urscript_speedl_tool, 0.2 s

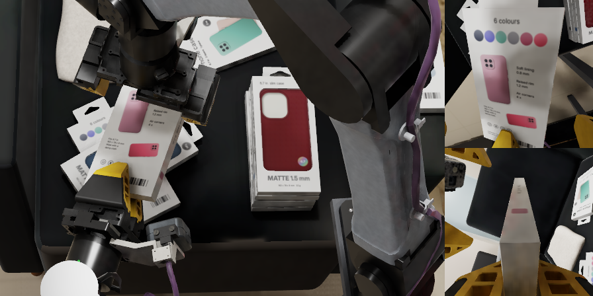R -16 1009 378, 28 1 96, 36 93 -12, 15. L 8 946 449, 3 100 0, 96 -3 -29, 92. Camera 1229, 9 92 38, 100 -10 0

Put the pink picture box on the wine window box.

speedl(in_tool([0.000, 0.000, 0.000, 0.01, 0.01, -1.44]), a=5) # right
rq_move(255) # right
speedl(in_tool([-0.002, 0.000, 0.002, 0.00, 0.00, 0.00]), a=5) # left
rq_move(0) # left
